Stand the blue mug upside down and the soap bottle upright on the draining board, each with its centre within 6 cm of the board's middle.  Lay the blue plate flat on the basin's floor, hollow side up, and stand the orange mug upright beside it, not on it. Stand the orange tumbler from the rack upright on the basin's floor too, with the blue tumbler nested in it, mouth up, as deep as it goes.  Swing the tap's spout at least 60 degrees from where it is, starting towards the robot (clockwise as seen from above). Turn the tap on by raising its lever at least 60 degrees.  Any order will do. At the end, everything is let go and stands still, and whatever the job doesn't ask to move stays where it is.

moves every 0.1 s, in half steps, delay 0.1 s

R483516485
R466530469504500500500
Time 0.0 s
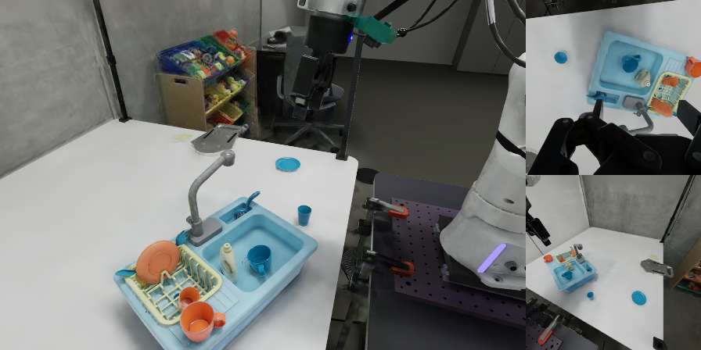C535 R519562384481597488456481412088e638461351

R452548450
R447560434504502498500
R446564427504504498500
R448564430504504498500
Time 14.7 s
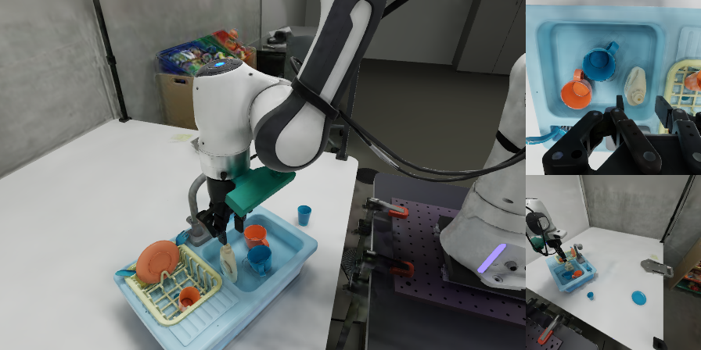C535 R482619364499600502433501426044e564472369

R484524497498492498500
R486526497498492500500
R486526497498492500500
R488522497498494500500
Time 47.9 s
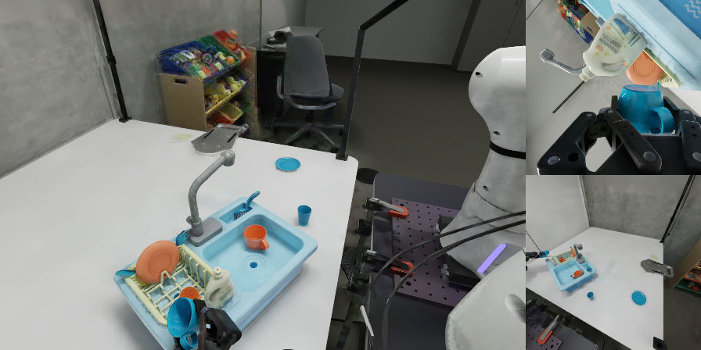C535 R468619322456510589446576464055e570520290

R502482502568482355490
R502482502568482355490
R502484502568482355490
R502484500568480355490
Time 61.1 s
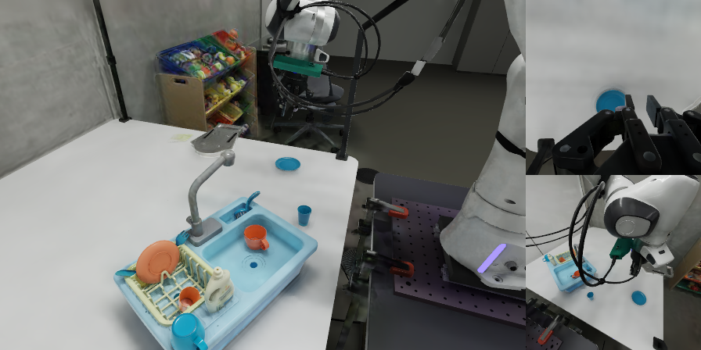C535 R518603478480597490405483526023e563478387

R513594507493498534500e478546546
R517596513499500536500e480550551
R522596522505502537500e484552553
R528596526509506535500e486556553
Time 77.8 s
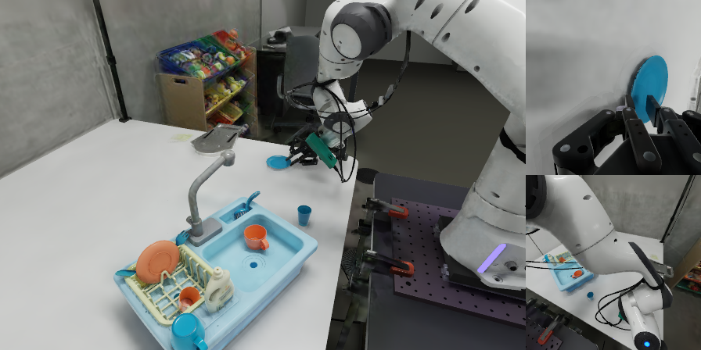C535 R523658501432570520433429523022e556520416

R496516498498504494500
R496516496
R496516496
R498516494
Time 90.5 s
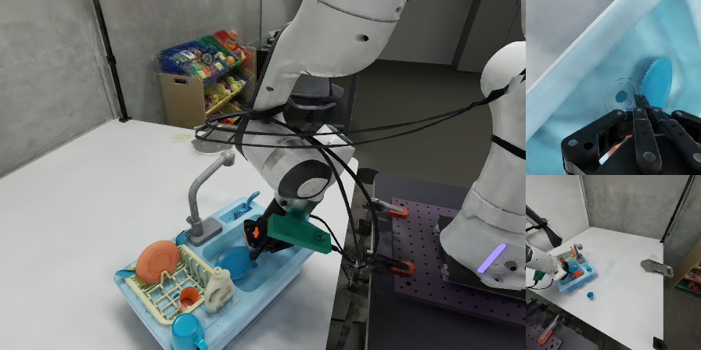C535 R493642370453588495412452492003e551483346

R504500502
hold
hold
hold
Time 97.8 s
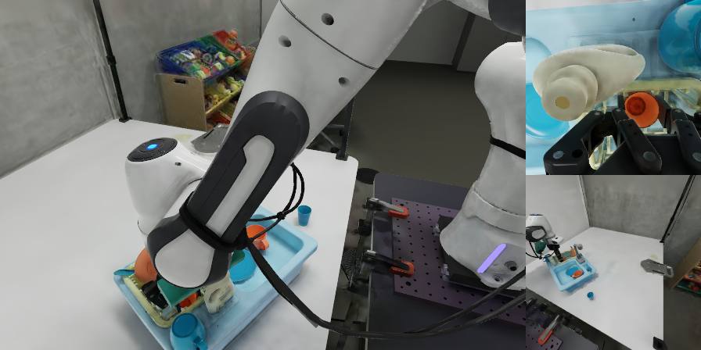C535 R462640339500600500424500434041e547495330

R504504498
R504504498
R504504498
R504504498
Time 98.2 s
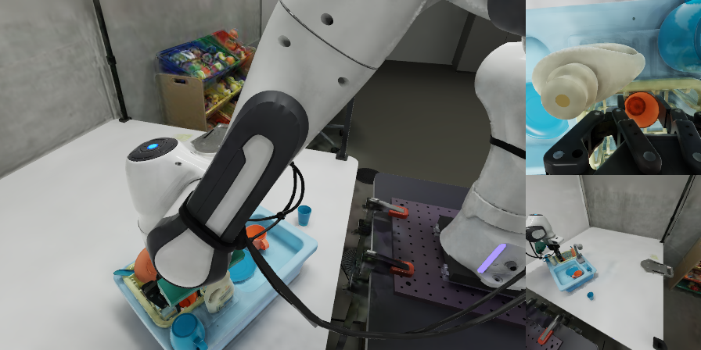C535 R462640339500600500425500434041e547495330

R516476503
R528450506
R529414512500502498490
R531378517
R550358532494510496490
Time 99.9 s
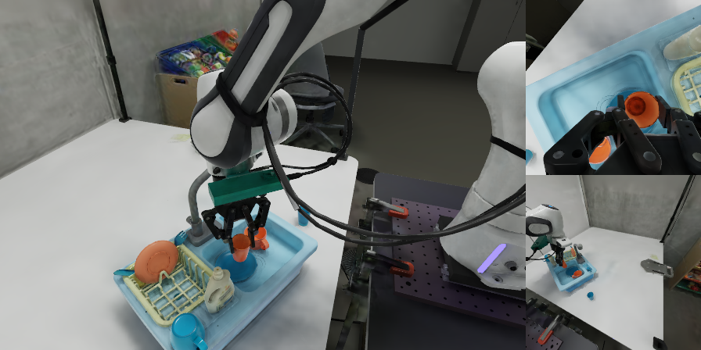C535 R490624360510596475406500465041e559476346

R576526528477526488490e492502529
R555516518485518491490e495502518
R537522511489512493490
R526524504492508495490
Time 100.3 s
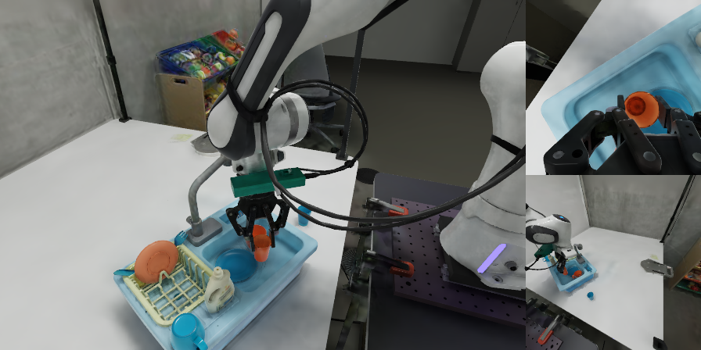C535 R500630365510593465403502476041e557477351

R520528502492508495490
R518526503492506495490
R512516503494504496490
R506510502496504498490
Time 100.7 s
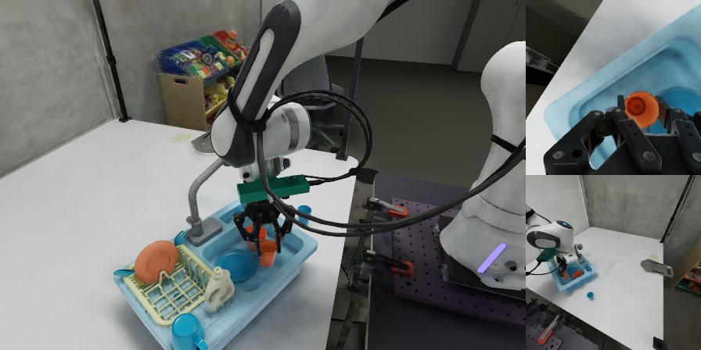C535 R503635366511592463402503479041e555479351

R500506500
R498506498
R500510500
R500512502
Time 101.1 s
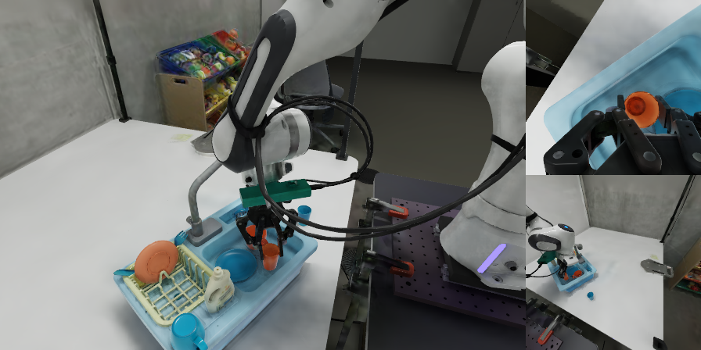C535 R504637365511592462402503479041e553481351

R500512504
R498506506
R496500506
R494496505
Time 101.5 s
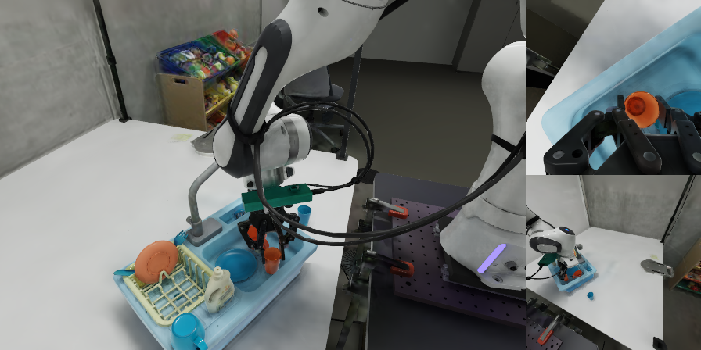C535 R505640365512592462402504479041e551482351

R492492505
R494492505
R496494504
R500494500
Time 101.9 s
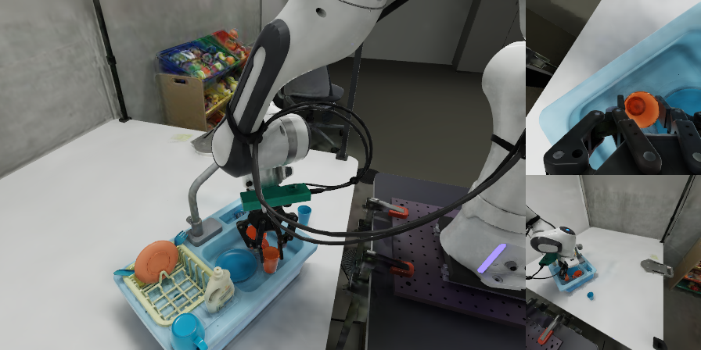C535 R504640366511592462402503480041e551483351

R502496498
R502496498
R502496498
R502496498
R502496498
R502496498
R502496498
R502496498
R502496498
R502496498
R504496498
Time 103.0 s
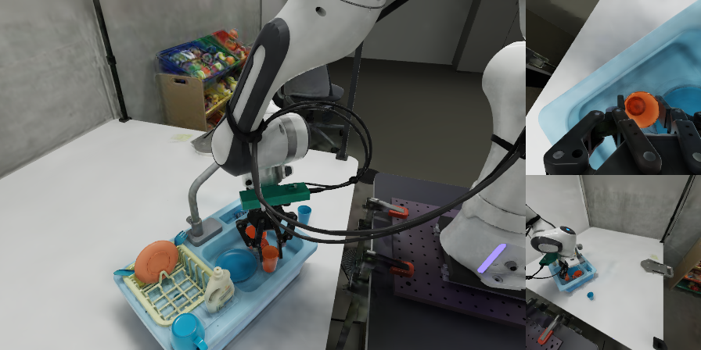C535 R504639366511592462402503480041e551483351

R504498498
R506498498
R504500498
R504500498
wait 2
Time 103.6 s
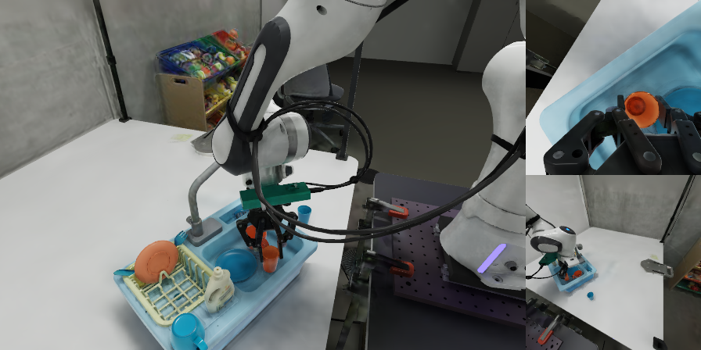C535 R504639366511592461402503480041e551482351

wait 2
R498504500
R494510502
R494514502
R494520502
R494520502500500500514
R494520502500500500512
R494520502500500500512
R494520504500500500507
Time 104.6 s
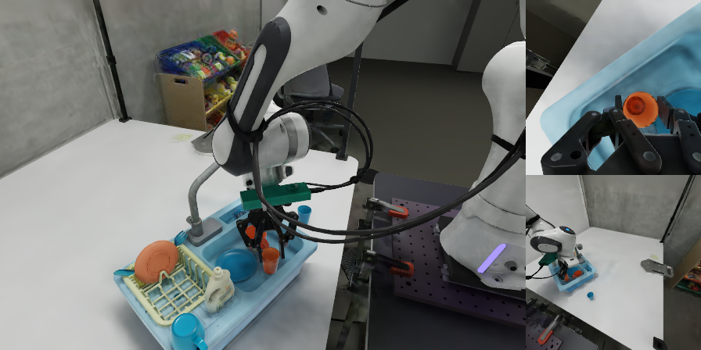C535 R504639365511592461402503480047e552482351

R494518504
R492518503
R490514503
R490510503
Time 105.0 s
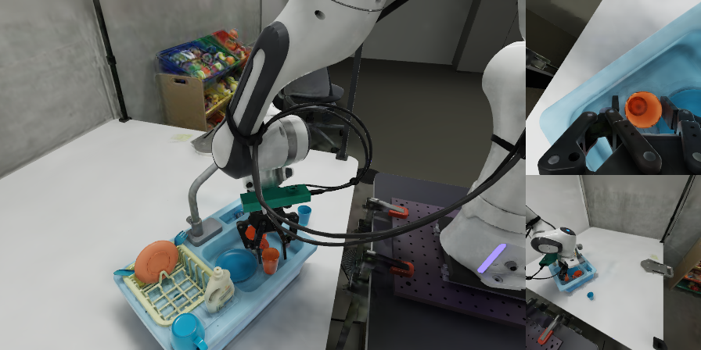C535 R504641365512592461402504480053e551483351

R492504503
R496500502
hold
R514470499
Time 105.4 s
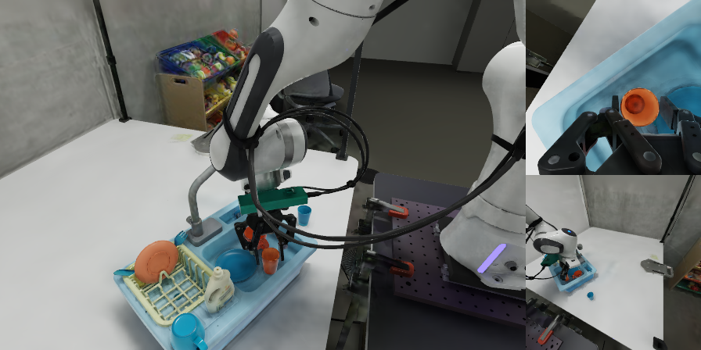C535 R503642366511592461402504480053e549484351

R528446498
R539416517504500502500
R549392536508498503500
R556400557514500503500
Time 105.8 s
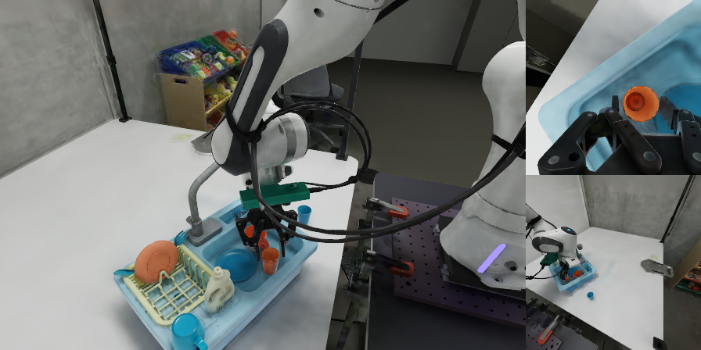C535 R504638368511592462402503480053e552482352

R557420567516502503500
R557444569518502503500
R556468575520502502500
R552484578522500502500
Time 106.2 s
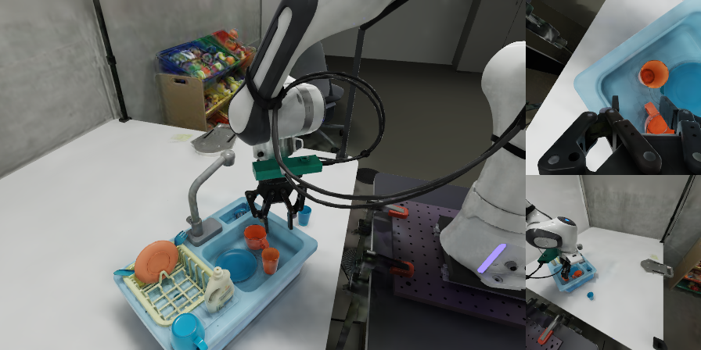C535 R509629380508594468402501480053e560474355

R548492580522500504500
R548502580522498504500
R548510582522498506500
R549516584522496506500
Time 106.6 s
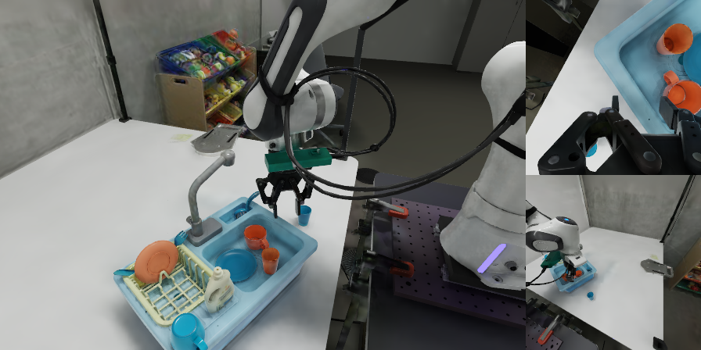C535 R514629392506597477402501482053e562473357

R551526584522498506500
R549536584522498506500
R548542580520498504500
R536534555516498501500
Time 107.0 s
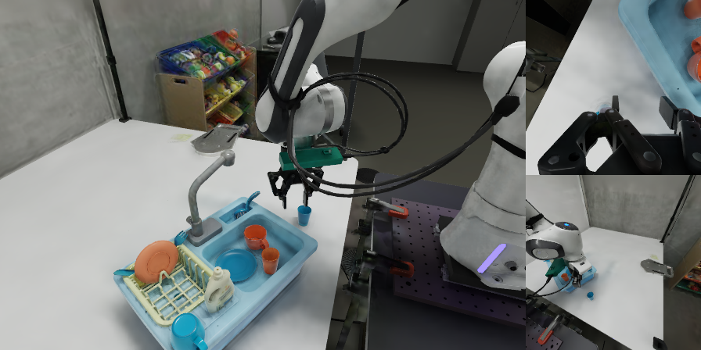C535 R521633405502599487402500481053e560474359

R530532549514498501500
R523528544514498503500
R519526544514498505500
R517524543512498503500
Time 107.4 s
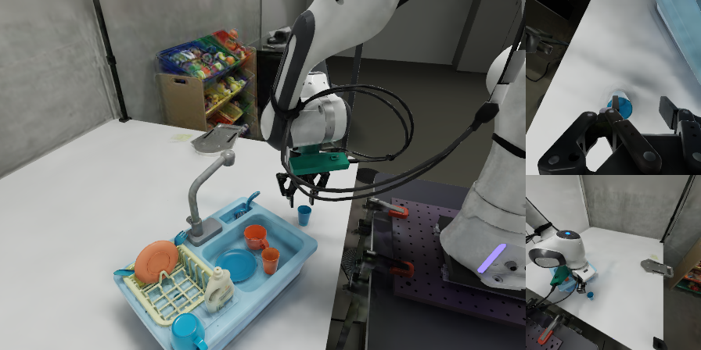C535 R525637411502600492402501481053e556478361

R513520539510498503500
R508514531508498503500
R504514522508498503500
R503512516508498503500
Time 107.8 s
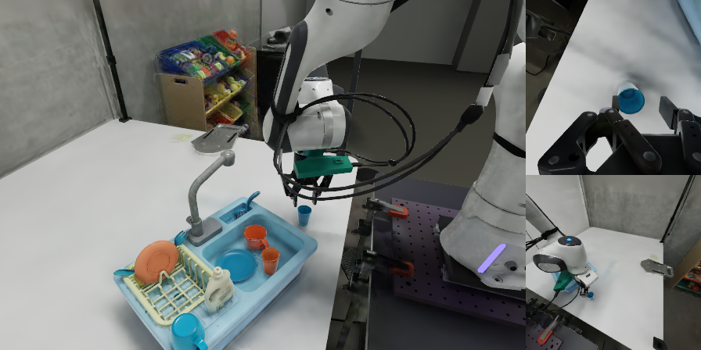C535 R528641416501600496402500482053e553481365

R503514512506498500500
R503514510506498500500
R505516512506498500500
R505512512506498500500
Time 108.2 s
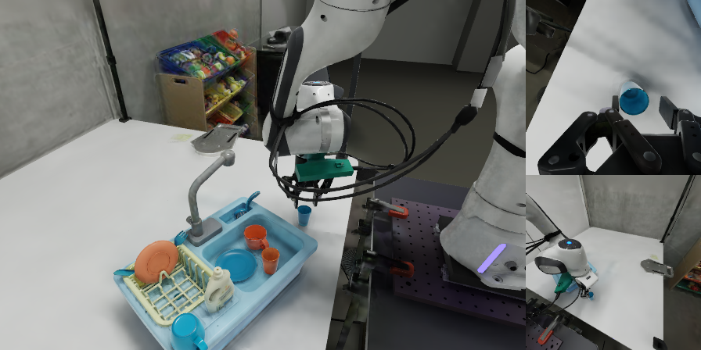C535 R529644417500600497402500482053e552482366

R503508512506498500500
R501502510
R497498510
R497496508
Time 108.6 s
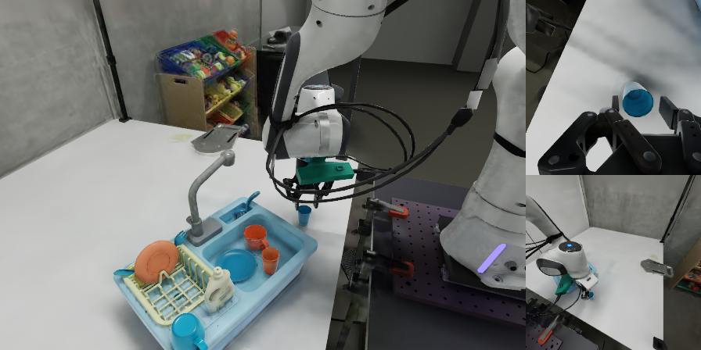C535 R530646418501600498402500482053e550484367

R497496508
R500496506
R500496504
hold
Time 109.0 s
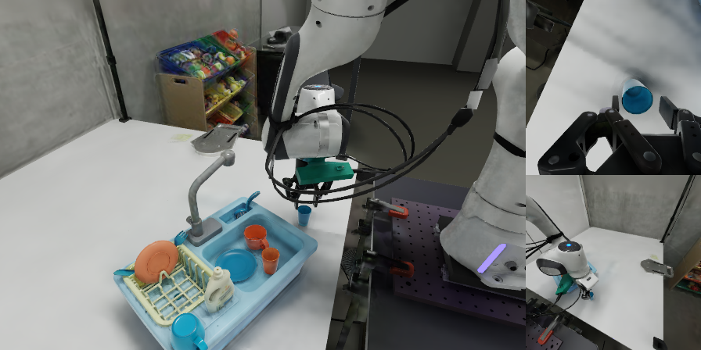C535 R530645419500600500402500481053e550484367

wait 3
R496512500
R492524503
R492532503
R494538505
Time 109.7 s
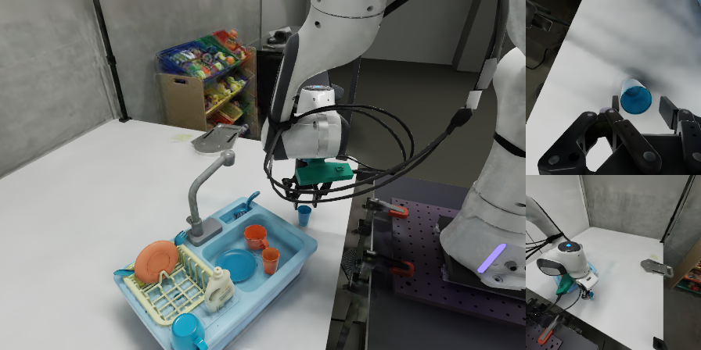C535 R529646418500600500402500481053e550484368

R498534506
R498526506
R498518506500500500460
R498510504500500500460
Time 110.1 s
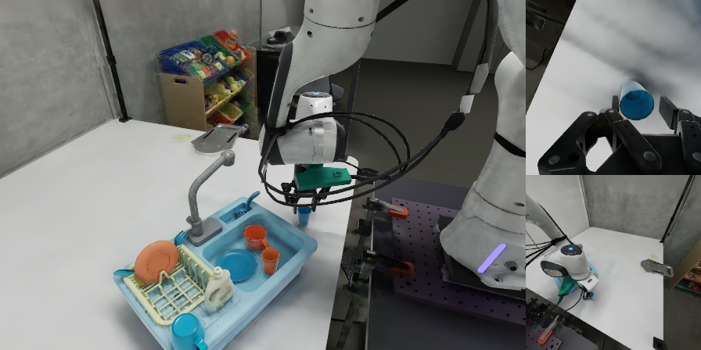C535 R529650419500600500402500481052e548487369

R498508504500500500460
R498506504500500500460
R498506502500500500460
R498506502500500500460
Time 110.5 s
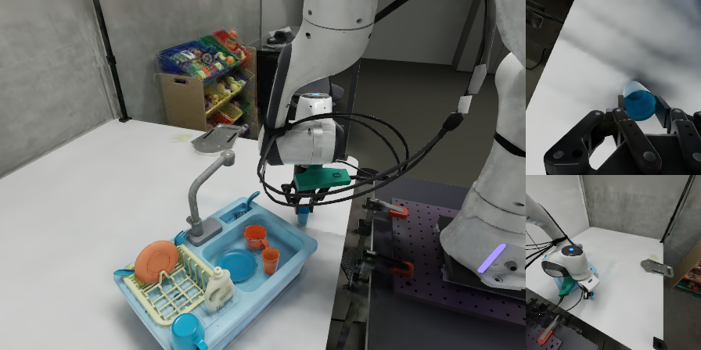C535 R529650419500600500402500481041e547488370

R500506502
R500506500
R500506500
R500504500
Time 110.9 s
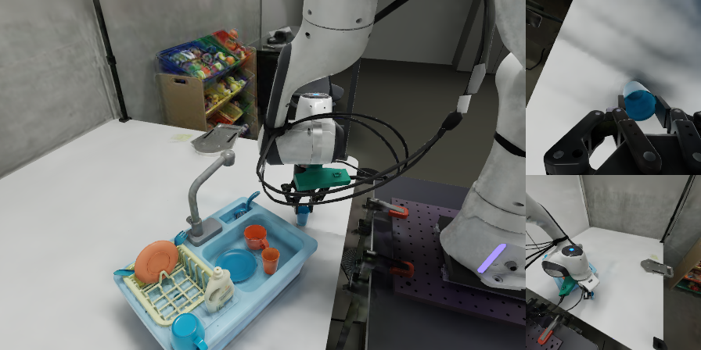C535 R528650419499600500402499481041e548487370

R511478491
R524452482
R520418472500504500490
R515384463500508500490
R495362435498520504490
R482356406493530509490
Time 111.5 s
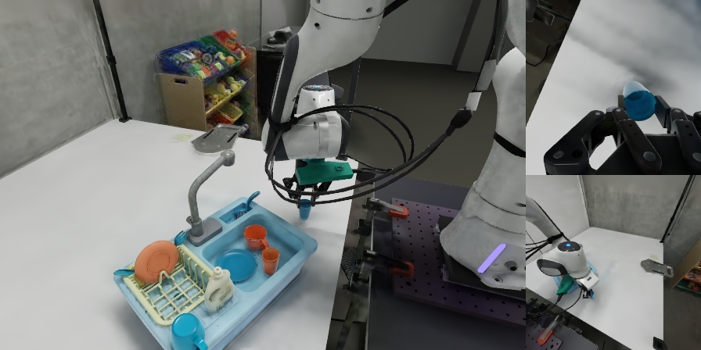C535 R529643420500600503402501482041e551483366

R489392407489524509490
R489408391487532509490
R485422384485540509490
R479432382485544509490
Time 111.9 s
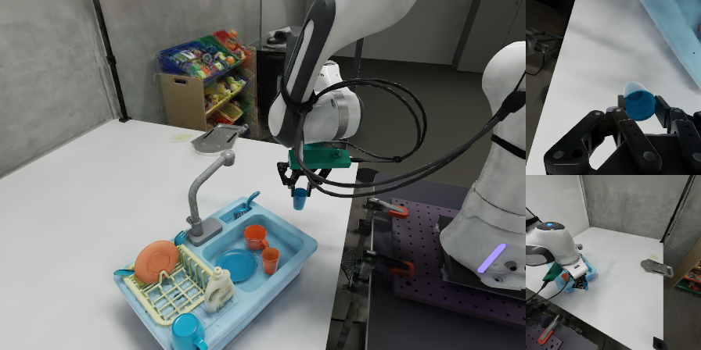C535 R524628411496600504400496495041e564471357

R474440375485544511490
R481452388485538509490
R480464396487538507490
R476472400489538507490
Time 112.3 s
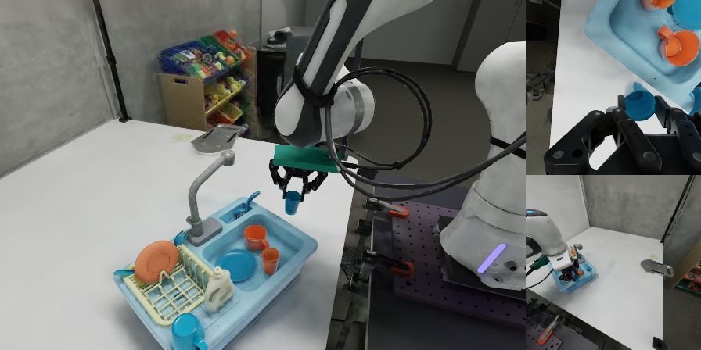C535 R518622399492600502401492513041e572466352

R475478410491536507490
R471486409491536507490
R467494407491538507490
R463498409491538509490
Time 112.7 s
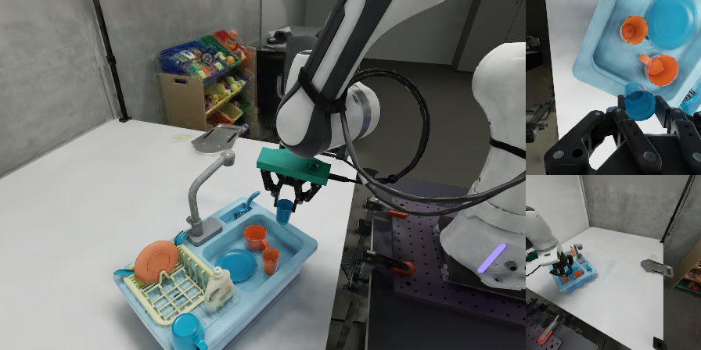C535 R511619386488599502406488532041e575465348

R463504413493534507490
R468508425496530506490e492514449
R477512438498526504490
R480512450500522502490
